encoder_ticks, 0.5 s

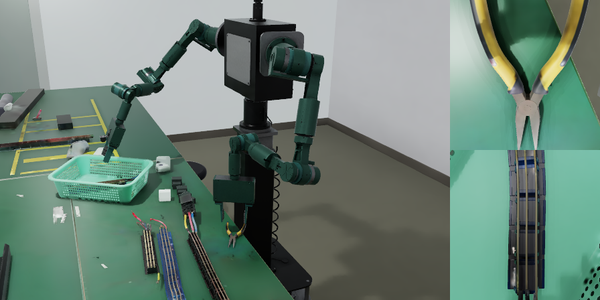R joints -59 62 55 -85 21 80 47, 577 -299 163, 43 -3 -90, -5 -100 1, 79. L joints 78 71 -24 -107 -18 93 37, 193 280 63, 1 0 -100, -87 49 0, 79. Torso joints 55. Base. Camera 795 1722 907, -34 -87 -34, -93 37 0
1378,2759,2677,1080,2284,2955,2578,79,2940,2861,1769,835,1842,3111,2473,79,55,0,0,2048

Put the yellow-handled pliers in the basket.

1378,2759,2677,1080,2284,2955,2578,80,2947,2864,1784,895,1856,3052,2474,80,55,0,0,2048
